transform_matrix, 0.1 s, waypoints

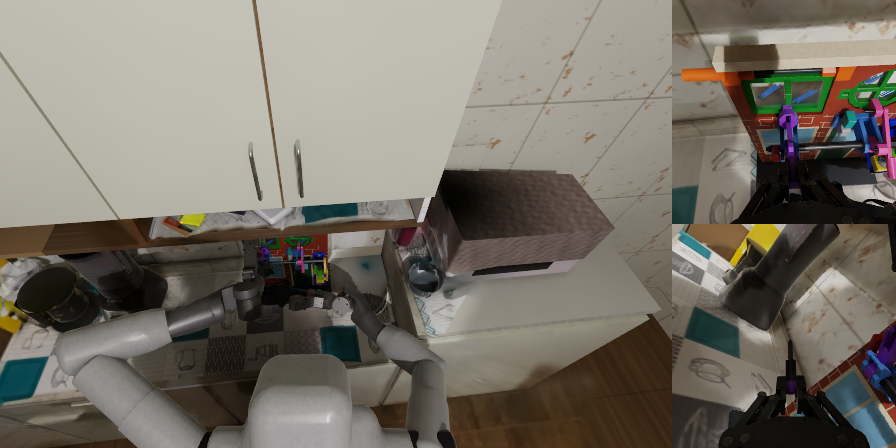R 486 172 192, 20 98 -3, 75 -13 65, 9. L 509 176 319, 80 5 -59, 7 -100 2, 9. Camera -78 -32 1231, 63 -2 -77, -1 -100 2
right matrix: -0.634 0.747 0.199 0.486 0.150 -0.133 0.980 0.172 0.758 0.651 -0.028 0.192; gripper: 0.009
left matrix: 0.591 0.074 0.803 0.509 0.061 -0.997 0.047 0.176 0.804 0.021 -0.594 0.319; gripper: 0.009

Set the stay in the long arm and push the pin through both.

right matrix: -0.636 0.745 0.202 0.486 0.153 -0.135 0.979 0.173 0.756 0.654 -0.028 0.192; gripper: 0.000
left matrix: 0.590 0.074 0.804 0.504 0.059 -0.997 0.048 0.176 0.805 0.019 -0.593 0.315; gripper: 0.000
